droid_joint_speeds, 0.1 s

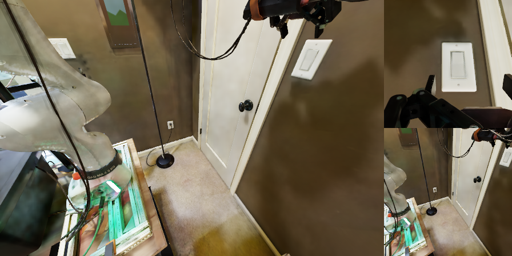R joints -42 -9 22 -115 26 150 -31, 647 -200 1223, 71 -6 -71, 8 100 -1, 84. Camera 139 -420 1222, 41 69 -59, 86 -52 -1

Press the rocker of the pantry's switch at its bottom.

[-0.04, 0.00, 0.03, 0.00, 0.00, 0.00, 0.01, 0.00]
